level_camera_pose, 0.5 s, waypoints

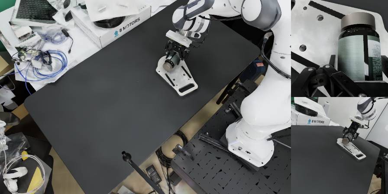R 157 988 749, -29 87 -41, -81 1 58, 70. Camera 1034, 0 89 46, 100 0 0
R539747437471587459419501558070

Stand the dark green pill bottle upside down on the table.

R539739437477592467419500558025
